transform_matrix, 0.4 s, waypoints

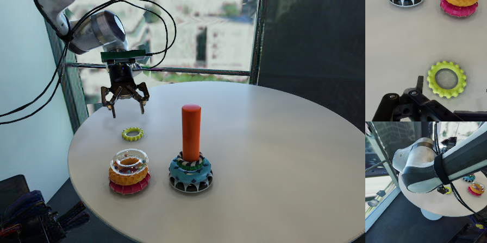R 512 216 58, -26 -72 -64, -94 33 1, 84. Camera 205 -433 414, 55 68 -48, 78 -63 0
matrix: -0.210 -0.942 -0.261 0.512 -0.609 0.335 -0.719 0.216 0.765 0.008 -0.644 0.058; gripper: 0.084

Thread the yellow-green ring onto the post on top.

matrix: -0.215 -0.941 -0.260 0.500 -0.604 0.337 -0.722 0.181 0.767 0.003 -0.641 0.009
